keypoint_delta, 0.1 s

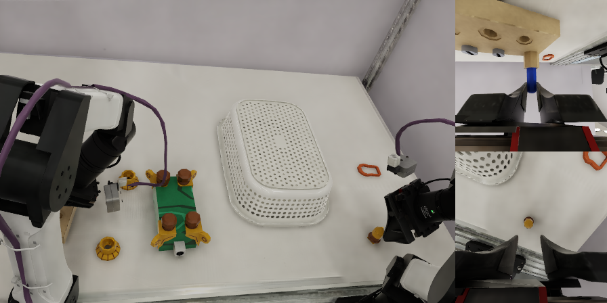R 486 658 477, -26 87 42, 83 -2 55, 53. L -236 634 433, -58 79 -20, 33 0 -95, 21. Camera 731, 14 71 69, 98 -19 0

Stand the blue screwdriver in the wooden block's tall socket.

R500500500496500498504500502 L499501500493501521507501482
